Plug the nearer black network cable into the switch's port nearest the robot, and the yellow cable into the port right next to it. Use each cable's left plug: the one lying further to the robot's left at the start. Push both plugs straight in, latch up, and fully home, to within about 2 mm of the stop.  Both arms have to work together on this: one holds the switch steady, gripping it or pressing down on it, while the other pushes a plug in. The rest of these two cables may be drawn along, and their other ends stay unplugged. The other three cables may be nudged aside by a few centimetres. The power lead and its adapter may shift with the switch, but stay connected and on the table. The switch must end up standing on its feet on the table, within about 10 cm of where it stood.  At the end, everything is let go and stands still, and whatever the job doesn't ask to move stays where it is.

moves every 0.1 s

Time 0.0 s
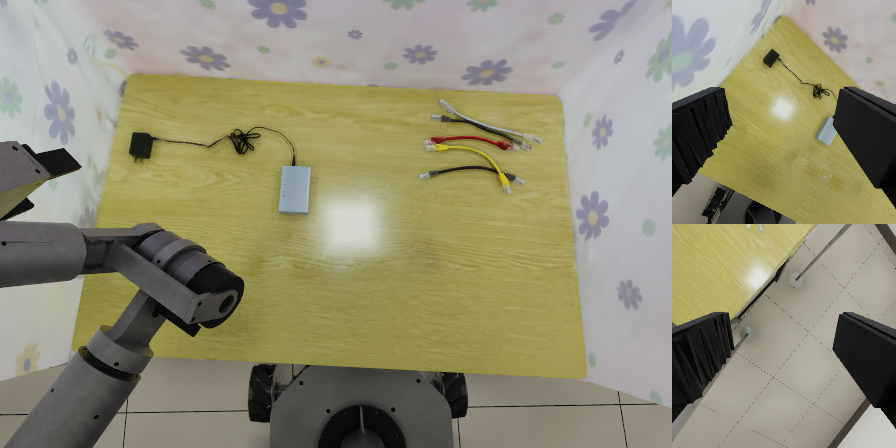C577 R644611261498594534575479563072e682599238 L410611286497585553581471551072e448605262

L499500501500501501500e500501500
L498500504500504504500e498503500
L497499510500507507500e497506500
L496499515499511511500e495508499
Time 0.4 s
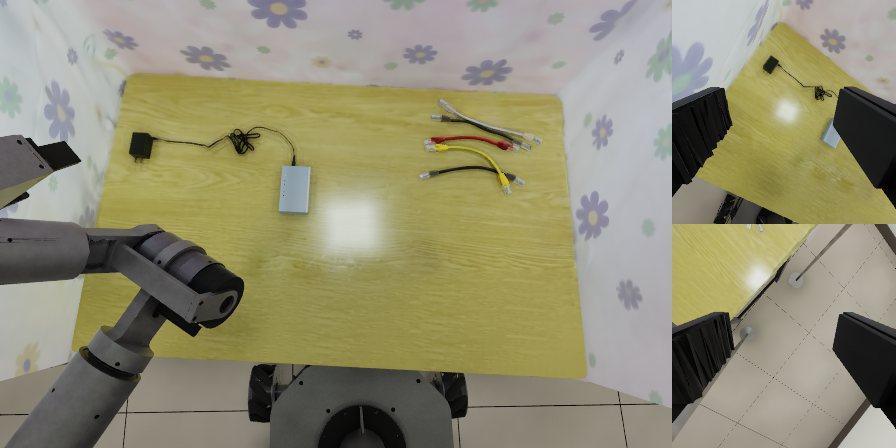C577 R644611261497594534575480563072e682599238 L410610290494584554587478544072e448606262

L496499519499515514500e494511499
L497500524499518516500e492513499
L499501528499521518500e490515498
L504503532498524519500e489517497
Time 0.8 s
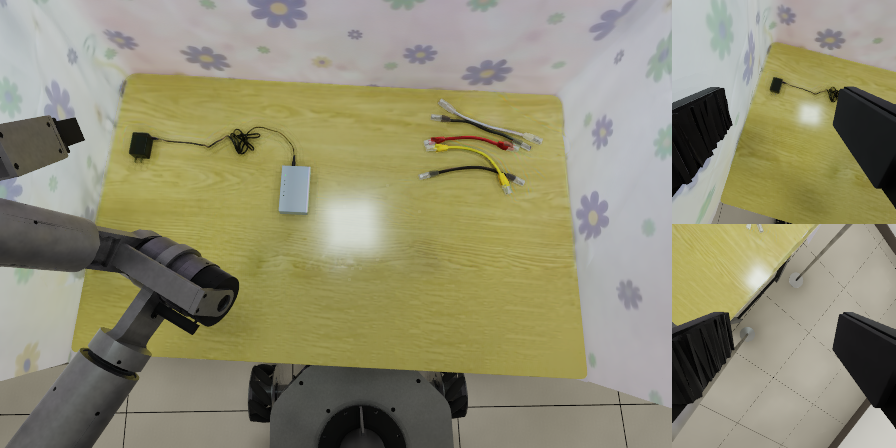C577 R644611261497594534575480563072e682599238 L409609301489582556599502516072e444611261

L510508534497526519500e489518497
L516513535496529519500e488519496
L522520535495531518500e486519495
L527528533494532516500e486520494
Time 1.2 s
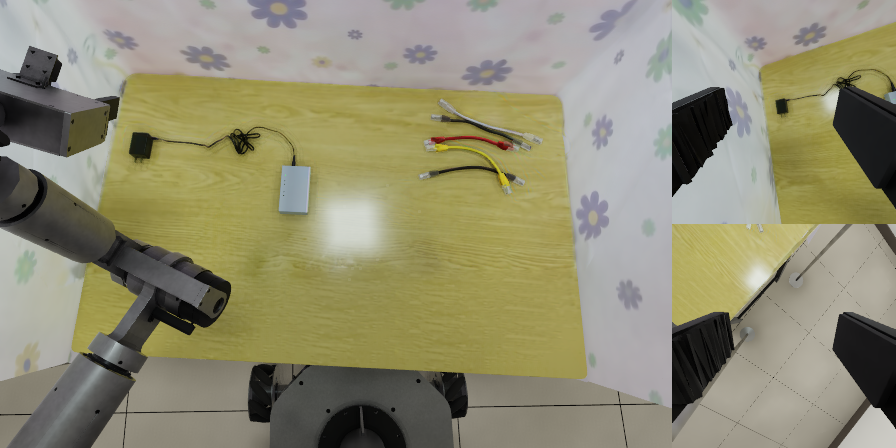C577 R644611261497594534575480563072e682599238 L417615317492582556591529472072e439619259

L532536528492533514500e485520494
L536543523491533512500e484519493
L539549516490532509500e485519492
L540555508489532506500e485519491
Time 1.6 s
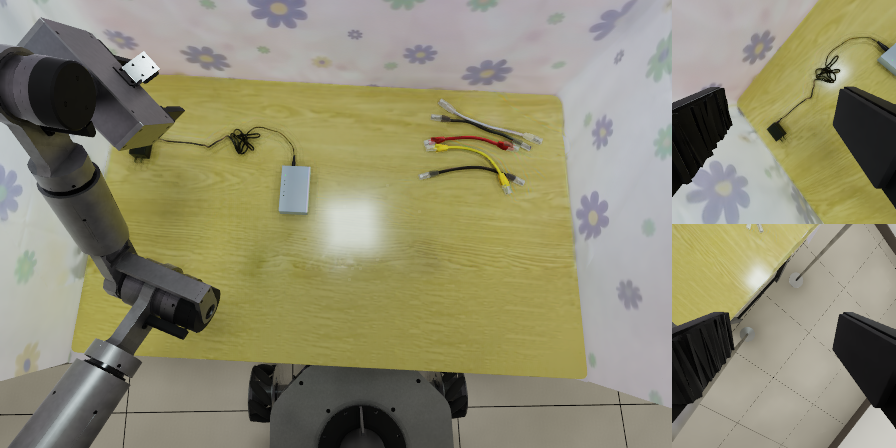C577 R644611261497594534575480563072e682599238 L434633327505588547561535428072e433627256

L540558500489531504500e484518491
L538560491489528501500e485518490
L535559484488525499500e486517490
L531556480488522497500e486514491
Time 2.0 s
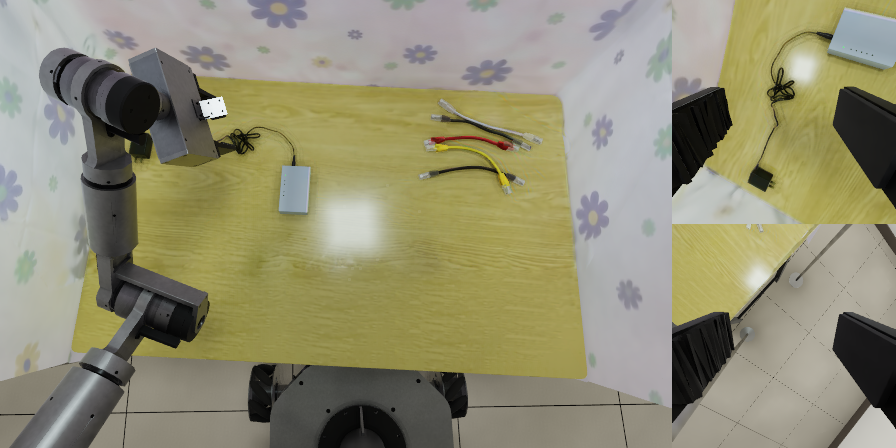C577 R644611261497594534575480563072e682599238 L451657324521594527526522406072e427634253

L528551477488520495500e487513491
L523546475489517495500e488511492
L519539475491513495500e489510492
L515532476492511495500e491509493
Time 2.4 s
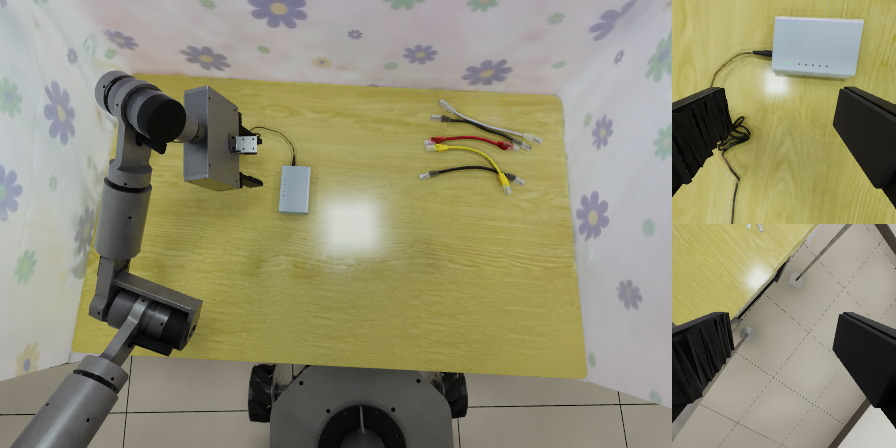C577 R644611261497594534575480563072e682599238 L462674315534594507503507400072e423638249

L511525480493508496500e493506495
L508518486494505497500e495504497
L504511491497503498500e497502498
L500504496e499502498
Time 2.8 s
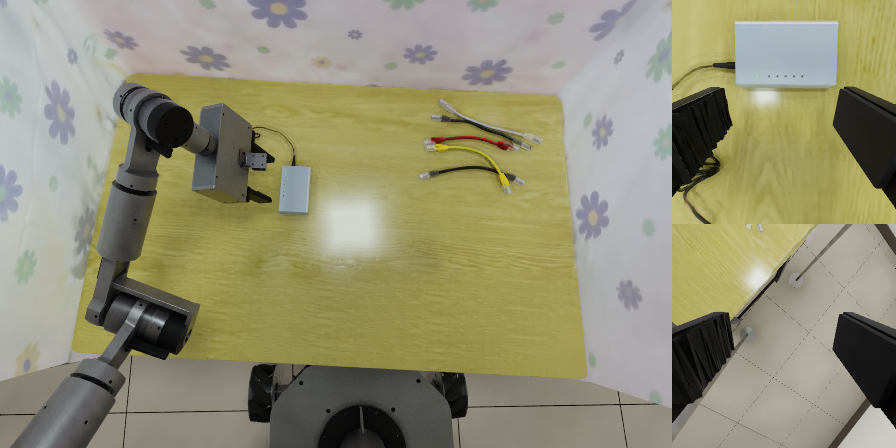C577 R644611261497594534575480563072e682599238 L465680310538592499497501400072e421640248

L498502498
hold
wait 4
R500497500500499501500e501499499
R501489499501497503500e502496498
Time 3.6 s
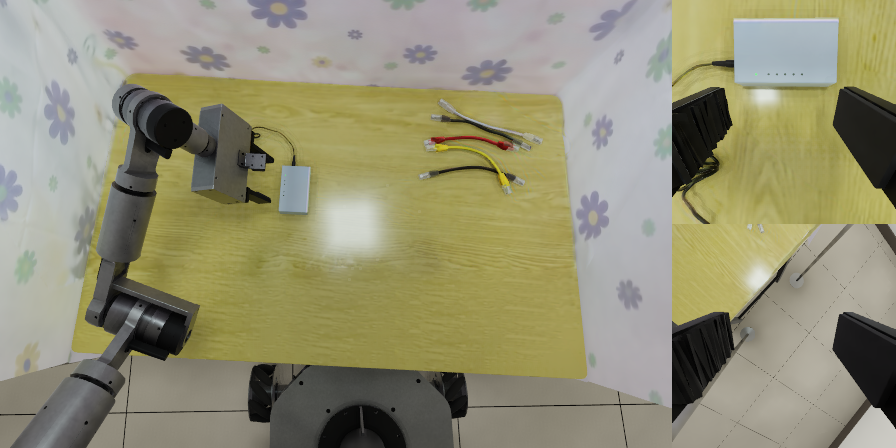C577 R644610261496594534574480564072e683598238 L464681310538592499497501400072e420640248

R502478497502494507500e504491496
R502466495503490510500e506487493
R504456492505487512500e508482491
R505447488509484515500e509480489
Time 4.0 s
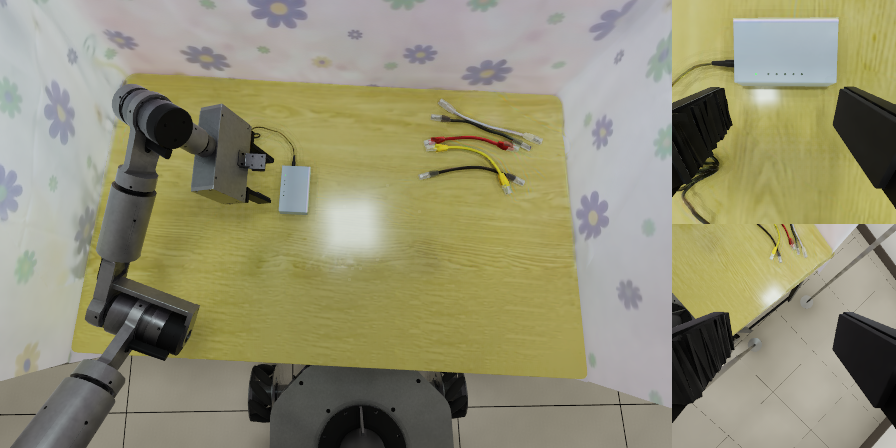C577 R645594258475590537565487575072e685592235 L464681310538592499497501400072e420640248

R506439482513480516500e509478486
R508434475517476516500e509475485
R510430467521474516500e508473483
R512430459525473515500e508472482
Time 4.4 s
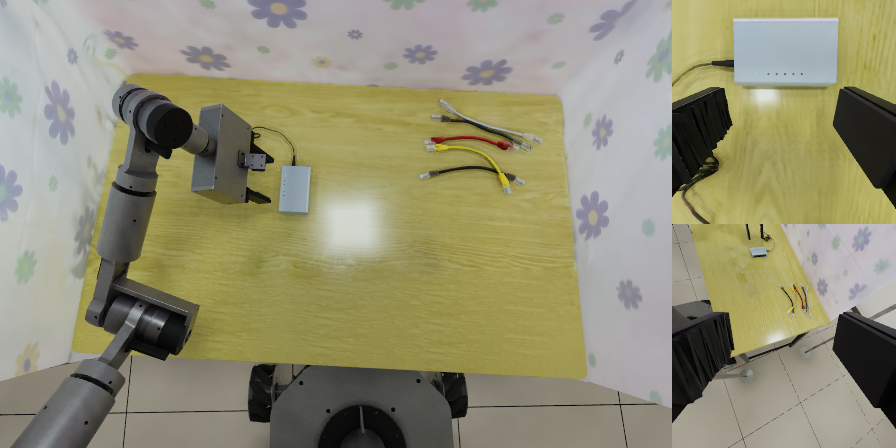C577 R649566246440568542537477590072e689582228 L464681310538592499497501400072e420640248

R514432451528472513500e507472481
R515437445531471512500e505472480
R515444443533472510500e504474480
R516452442533474509500e503476481
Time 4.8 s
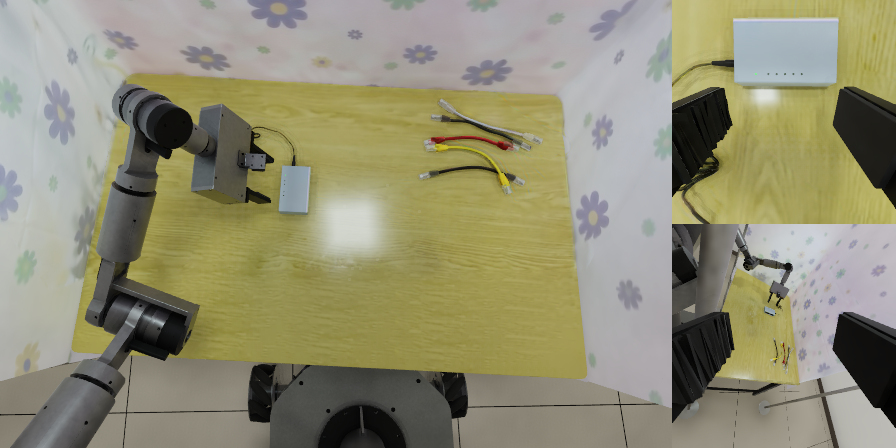C577 R656540223414536535507439579072e691571220 L464681310538592499497501400072e420640248

R516462444530477507500e502478482
R514471450527480506500e501481484
R512479458523484505500e500485487
R509486469517488503500e500489490
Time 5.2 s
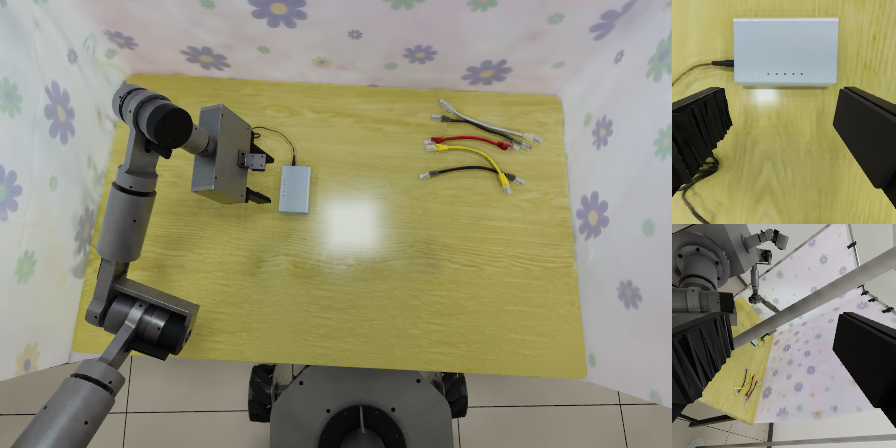C577 R662529203404517520495414552072e692564214 L464681310538592499497501400072e420640248

R505492482510493502500e500493494
R502498494503498501500e500497498
hold
hold
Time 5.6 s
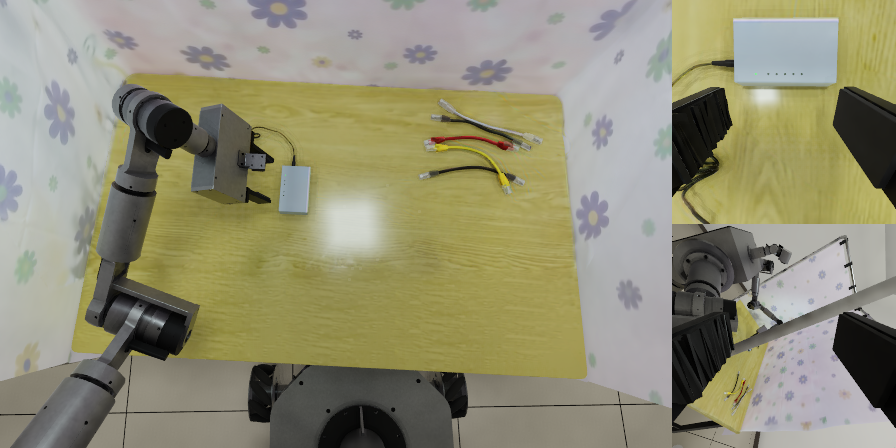C577 R663528200403515517494411546072e692562213 L464681310538592499497501400072e420640248

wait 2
R496496498500501499500e500497497
R485487494500505498500e499490492
R469476489499510496500e498482485
R451469486498514493500e495474477
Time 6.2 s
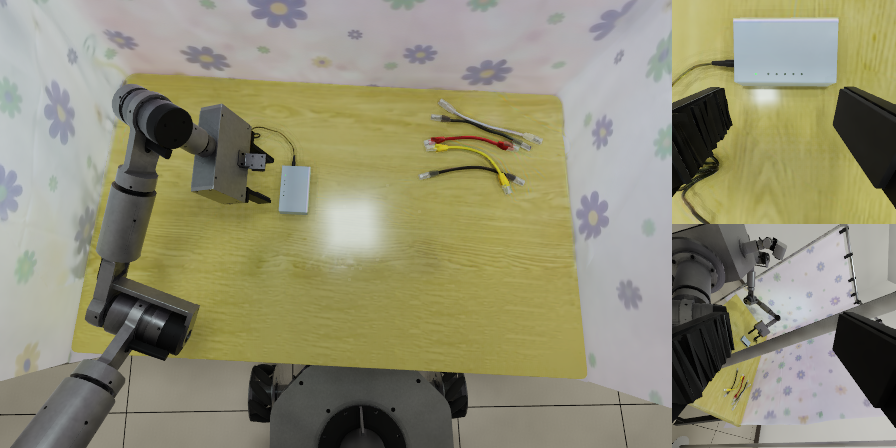C577 R654520197405519526496412548072e691557208 L464681310538592499497501400072e420640248

R434469486498517491500e492467471
R419475490499519489500e487463468
R407485496499520487500e482460465
R400501503499520486500e477459463
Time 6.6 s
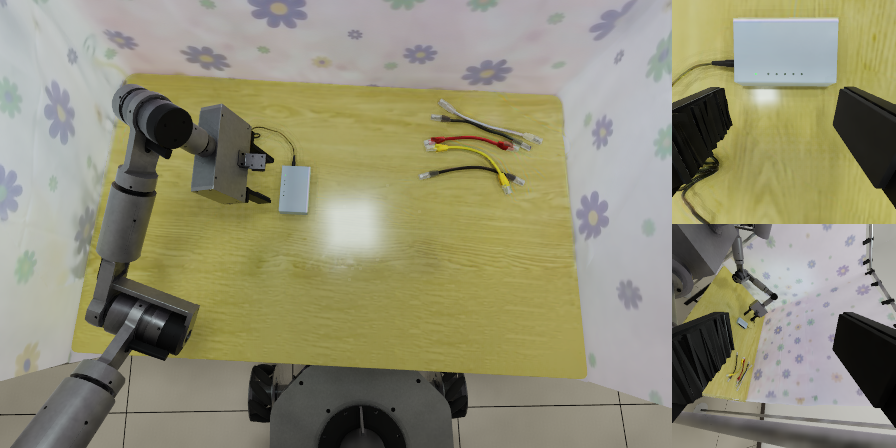C577 R617511192420533550496414550072e685542195 L464681310538592499497501400072e420640248

R400519512498519485500e472460464
R406535521497518485500e468463465
R418549528496517485500e466467467
R434557531495515486500e465471471
